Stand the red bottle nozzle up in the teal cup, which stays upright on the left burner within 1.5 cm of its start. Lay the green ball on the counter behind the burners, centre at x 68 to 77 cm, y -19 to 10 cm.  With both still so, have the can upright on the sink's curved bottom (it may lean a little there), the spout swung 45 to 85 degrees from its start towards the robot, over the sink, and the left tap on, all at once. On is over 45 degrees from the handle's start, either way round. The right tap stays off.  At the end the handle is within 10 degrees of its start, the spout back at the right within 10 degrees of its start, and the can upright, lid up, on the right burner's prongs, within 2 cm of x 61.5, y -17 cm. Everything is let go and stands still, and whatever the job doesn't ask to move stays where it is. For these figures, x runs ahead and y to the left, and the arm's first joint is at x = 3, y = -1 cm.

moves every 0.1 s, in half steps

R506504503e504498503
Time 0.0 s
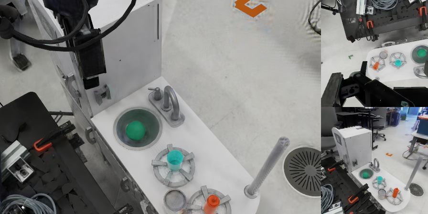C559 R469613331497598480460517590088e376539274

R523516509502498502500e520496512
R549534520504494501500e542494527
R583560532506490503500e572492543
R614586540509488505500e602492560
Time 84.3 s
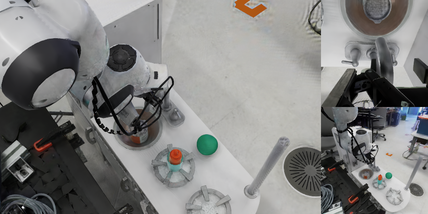C559 R488746405513594531430487570062e446597334

R502504502
R502504504
R502504504
R502504504
R502504504
R502504504
R502504504
R519508488502504502500
R536510469502508502500
R547512460502500500500
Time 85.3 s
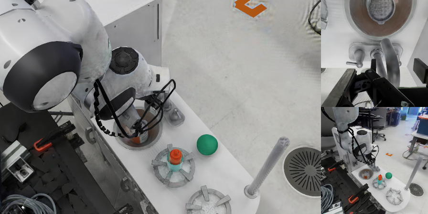C559 R491746402513594531431487572062e447597332

R551512459501490496500
R546508468501474492500
R542506479500460488500
R541504487502452484500
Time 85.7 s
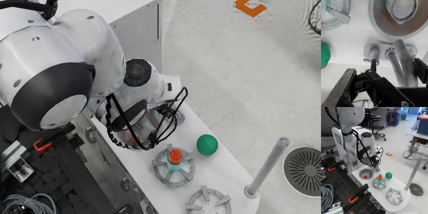C559 R498747395514594531423491564062e452598327

R543504493502450482500
R548506498502448482500
R551506502501448480500
R554506509501448480500
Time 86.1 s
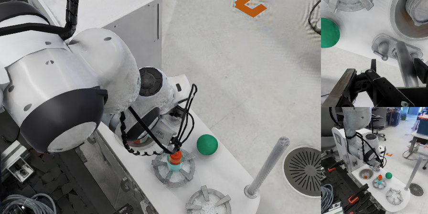C559 R506747393515593534410499543062e457601321

R556508513500448480500
R557508521500448480500
R558508525500448480500
R541508523500462486500
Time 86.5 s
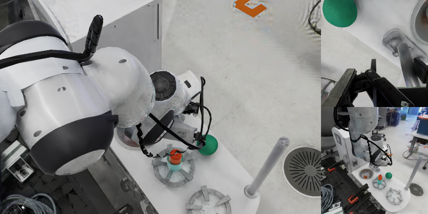C559 R513748394516592536402509520062e461605316

R527508519501478492500
R510506515501488496500
R502504516502492498500
R486470504502494500500
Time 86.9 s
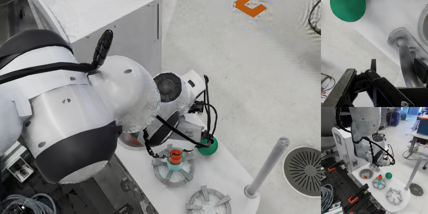C559 R516748395516591537402511515062e462607314

R475438491
R468420484505512509500
R463406478510526517500
R449424476513538525500
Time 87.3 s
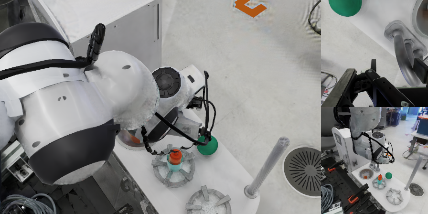C559 R514741395515591539402506521062e462602312

R434448472514542529500
R418480470516546530500
R408502471516548530500
R409518479518548530500
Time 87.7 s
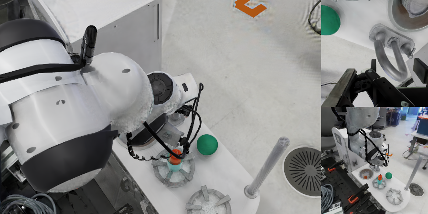C559 R504739392510590542409490541062e462597308

R414524487518548528500
R430528505520550528500
R442534517520550528500
R460538537520550528500
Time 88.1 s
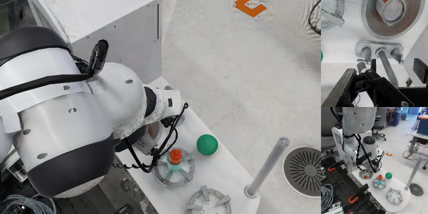C559 R493744392506588547424474559062e463601307

R474540552520552528500
R492538565519550526500
R505536570519546522500
R512532565516540518500
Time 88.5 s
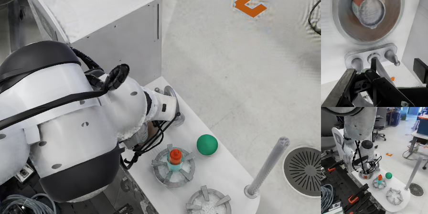C559 R489749399505586551440461570062e464608309

R515530557514534514500
R516528546509528511500
R513524541507524509500
R510520535507520507500
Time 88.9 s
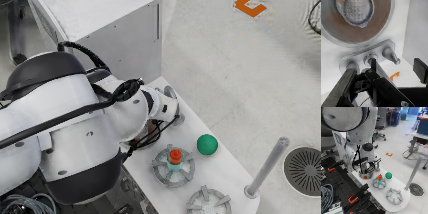C559 R491753406506583555454454576062e464616310

R506516532507516505500
R505514526505514505500
R505514524504514503500
R505514522502514504500
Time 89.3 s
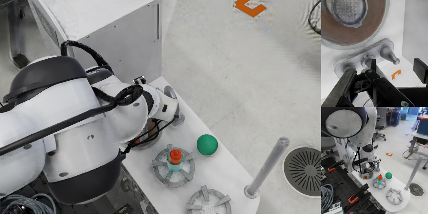C559 R491755410506582556459451577062e464620311

R505512522502512504500
R504508518502510504500
R503506512502508502500
R501504508502506502500
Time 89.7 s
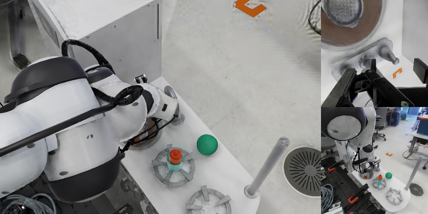C559 R491756411507582557461450577062e463622312

R500504504500506502500
R500502504
hold
R499500504
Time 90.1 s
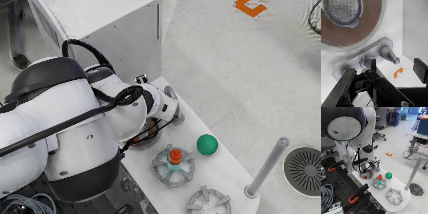C559 R492756412507582557463449578062e463622313

hold
hold
hold
hold
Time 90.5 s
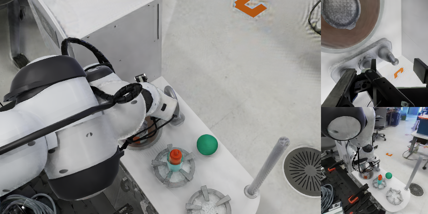C559 R491756412507582557464449578062e463622313

R504500498
hold
hold
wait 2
R498520512500500498470
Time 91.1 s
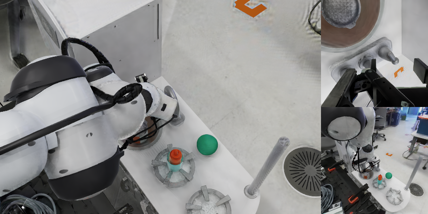C559 R492756412508582557464449578062e463622313

R493536527500500498470
R495548537500500498473
R495556541500500498484
R501556538500500498494
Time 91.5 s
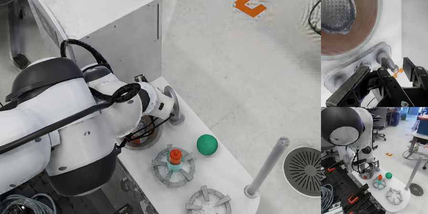C559 R490762417508582557464449578031e461628317

R508552535
R506530530501506506500
R499508526501512512500
R493494527505522522500
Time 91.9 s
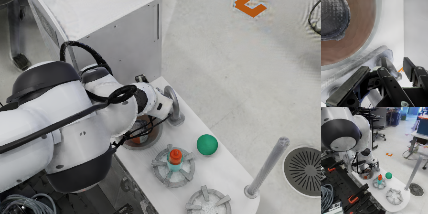C559 R490766420510581558468448579031e458634320

R490488532505528528500
R490490533508530531500
R492492533508526531500
R494494533507522527500
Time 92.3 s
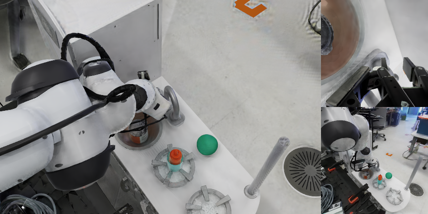C559 R489765423508581559488443581031e458634321

R500494532507522527500
R502494530507522527500
R504494532507522527500
R503494526507516521500
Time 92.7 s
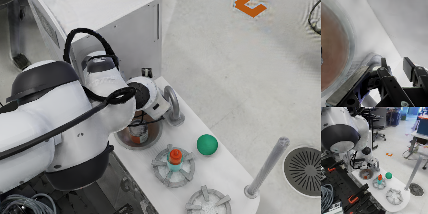C559 R489765426507580560503440580031e457635321

R500494520506508513500
R500496514503502510500
R498496512503500508500
R497496510503498508500
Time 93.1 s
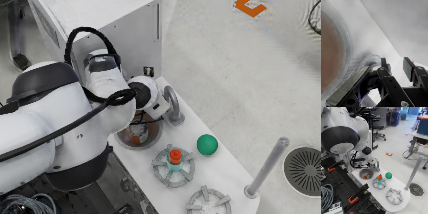C559 R490765427507579561508439579031e457636321

R495496511503498508500
R495496507501498506500
R497496504
hold
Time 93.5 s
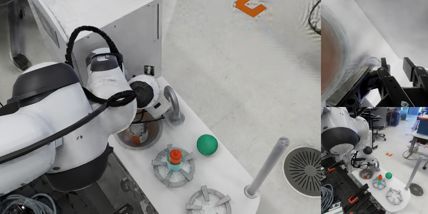C559 R489765428505579561510439579031e457637321

hold
hold
hold
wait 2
R495496478500500500540
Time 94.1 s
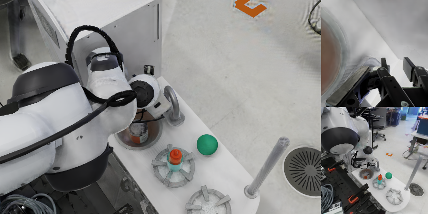C559 R489765429504579561510439578033e457636321

R491494461500500500540
R487482445496490497540
R488468433491480491539
R486470437484468486529
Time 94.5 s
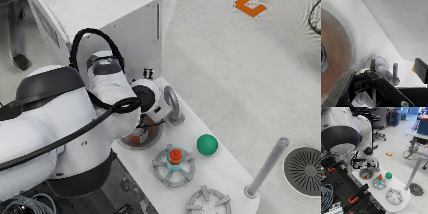C559 R488764424502580561509439579064e459635318

R484482439478458483519
R481496442474452483510
R481506444471450481500
R483512446471448479500
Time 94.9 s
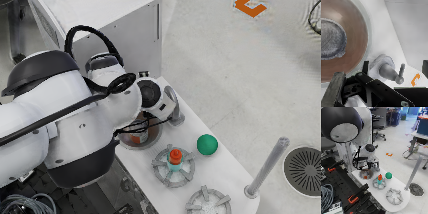C559 R487763418496585553489447584083e460626319

R483514448471448479500
R486514449471448479500
R488514449471448479500
R490512449471448479500
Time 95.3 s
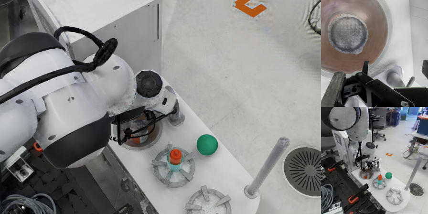C559 R484767411492592539463461584083e456621325

R490512449471448481500
R492512449471446481500
R492510449471446481500
R494510448473446479500
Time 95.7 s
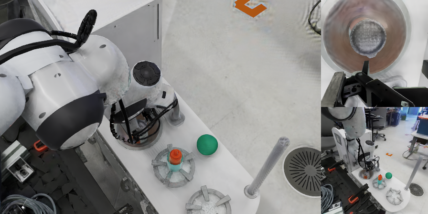C559 R482769405491596525441475576083e452618331

R494510450473448479500
R494510452473448481500
R494510454476452483500
R497506462480460486500
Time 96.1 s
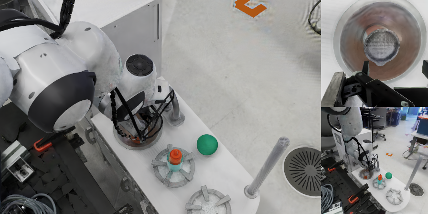C559 R480772400494599512424488563083e448616336

R500504468482468488500
R502504471485472490500
R503504473487472490500
R503506475487472490500
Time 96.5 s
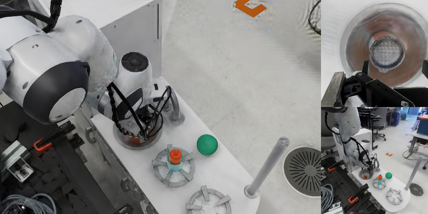C559 R479773397496600505417494555083e445616339

R503508475487474490500
R504504481491480491500
R502502488493484493500
R503500490496488497500
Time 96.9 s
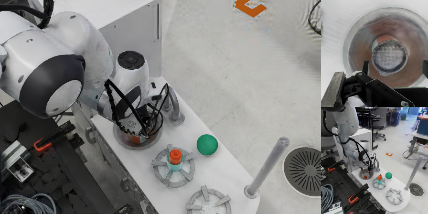C559 R479774396499600501413498550083e443616340

R505500489498490496500
R507500491498492496500
R507500491498492496500
R503500494498494496500
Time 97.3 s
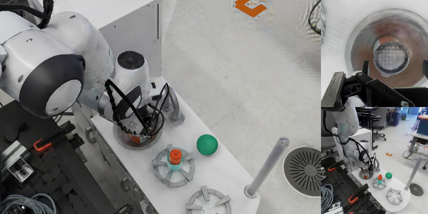C559 R480774395499600501412499547083e443616341

R501500496
hold
hold
hold
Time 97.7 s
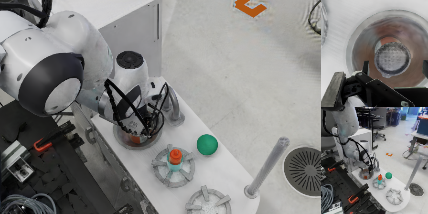C559 R480774394500600500411500546083e443616341

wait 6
R498516500
R500530500
R500534502
R500542504
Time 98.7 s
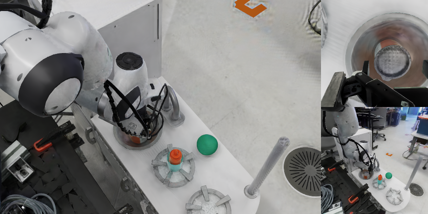C559 R479776393500600499411500546083e443617341

R505546507
R507546511
R509546511
R510544513
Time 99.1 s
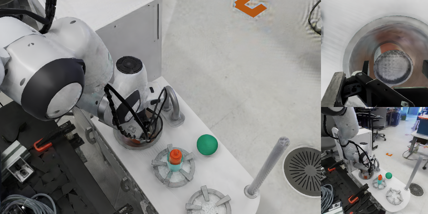C559 R479779393500600498411500546083e443620341

R510542513
R510542513
R510538513
R510532513
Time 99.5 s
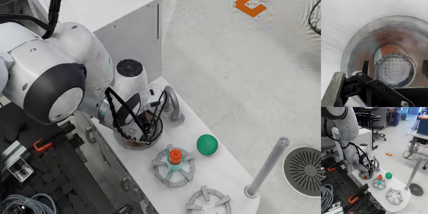C559 R479782393500600498411500546083e442623341

R510526513
R510522513
R508520513
R505518509
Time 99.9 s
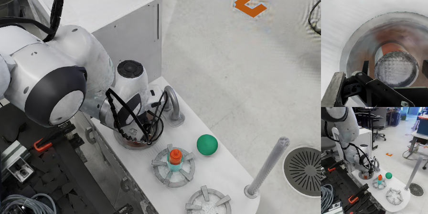C559 R480784394500600499411501546083e442625341

R503514508
R502508504
R500502504
hold
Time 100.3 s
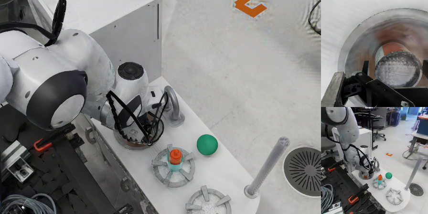C559 R480786394501600500411501546083e442628341

R498496502
R498496500
R498496498
R498496498
R498496498
R498496498
R498496498
R498496498
R498496498500500502460
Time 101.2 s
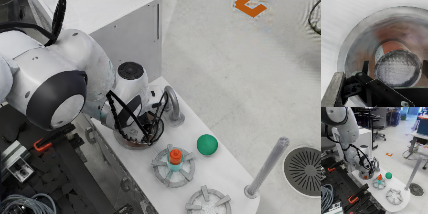C559 R480785395501600500411501546082e442628341

R498496498500500502460
R498496498500500502460
R498496498500500502460
R498498496500500502460
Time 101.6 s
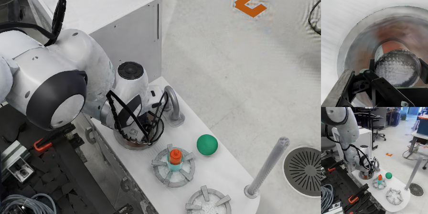C559 R480785395501600500411501546066e442628341

R498498496500500502460
R498498498500500502460
hold
hold
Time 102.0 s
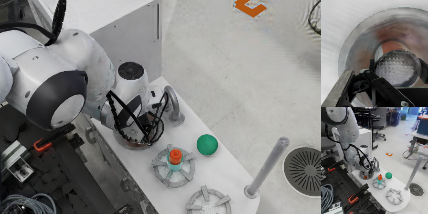C559 R480785394500600500412500547066e442627341

hold
hold
R502466498
R505434493500502500490
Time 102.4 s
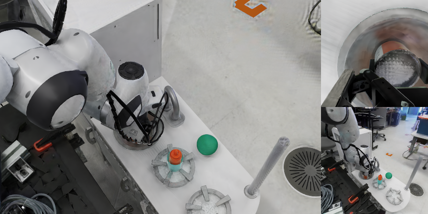C559 R480785394500600500412500547066e443627341

R516392480500508500490
R522360467500514500490
R528342452500518500490
R529336442498522500490
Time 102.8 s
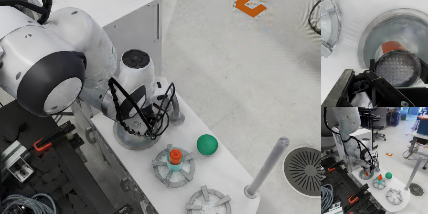C559 R485766392500600501414500551066e445609338

R530338432498526500490
R529344426496528500490
R533356413496530502490
R542366404494530503490
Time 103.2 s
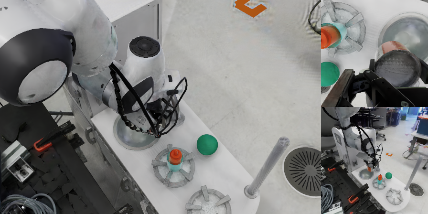C559 R492745383501600502421499561066e445589330

R545392406494528503490
R545416412496524502490
R544434420496522502490
R531458442496516502490
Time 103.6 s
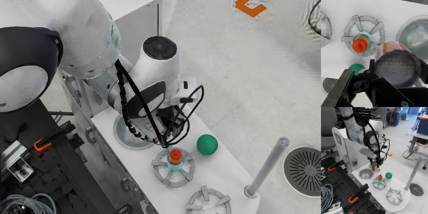C559 R500732370501600502429499570066e445578321

R535470443496514502490
R541476440496514502490
R550476433496514502490
R545480442496512500490
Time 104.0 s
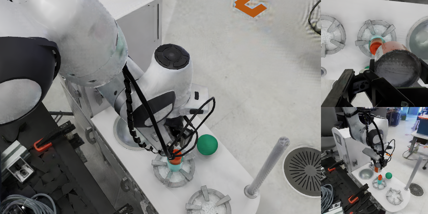C559 R506728361501600502434499575066e447575316

R551488439496512500490
R553500437496514500490
R558508430496516502490
R549508443496512502490
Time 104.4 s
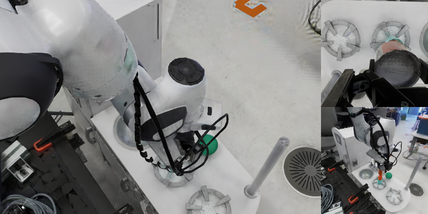C559 R512728351501600501439499579066e449575312

R554524447498512500490
R556540451498514500490
R564556448498516500490
R558554461498514500490
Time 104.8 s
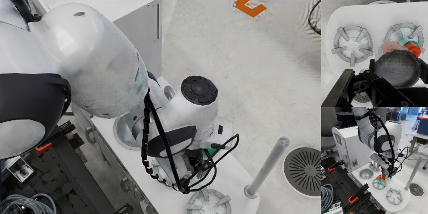C559 R517731342500600501445499583066e452577308

R560566462498512498490
R562576466498512498490
R566586464498514498490
R559576472500512496490
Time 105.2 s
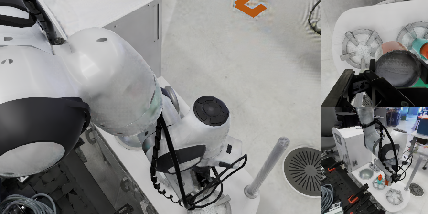C559 R521737336499600500450499586066e456582307

R561580470500512496490
R563582468499512494490
R566586466499512494490
R561576472499510494490
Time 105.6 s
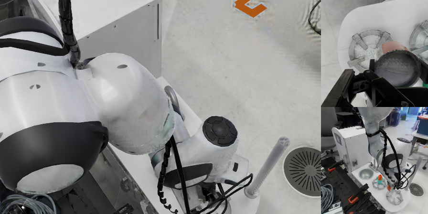C559 R526748330498600500456499590066e461592305

R556576479499508494490
R551570486499506494490
R545564490499506494490
R541558493499504494490
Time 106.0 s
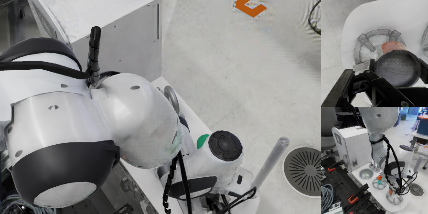C559 R529756327498600501459499591066e464599304

R539552493499504494490
R537546493499504494490
R535540494499502494490
R533538494
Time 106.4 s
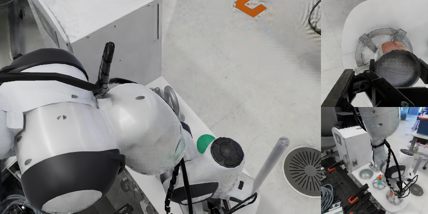C559 R530760325498600501461498592066e465604304

R533536494497502494490
R532536496
R530532496
R528528499
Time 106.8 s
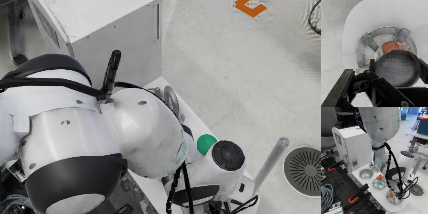C559 R531762325498600501461499592066e466606304

R526522499
R524518499
R524518499
R524516497
